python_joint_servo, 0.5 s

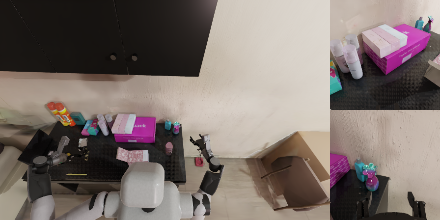R joints -5 9 33 -125 -2 46 51, 465 -313 212, 92 28 -28, 29 -96 -1, 70. L joints 47 60 -61 -91 -37 24 -73, 355 495 198, 65 -49 -58, -60 -80 1, 28. Camera -107 -45 1167, 66 -2 -75, 0 -100 3
right.servo_j([-0.082, 0.165, 0.577, -2.187, -0.032, 0.809, 0.882])
right.gripper.move(0.070)
left.servo_j([0.813, 1.039, -1.059, -1.596, -0.639, 0.419, -1.270])
left.gripper.move(0.028)

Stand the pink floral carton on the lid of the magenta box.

left.servo_j([0.937, 1.081, -0.983, -1.622, -0.737, 0.224, -1.261])
left.gripper.move(0.026)
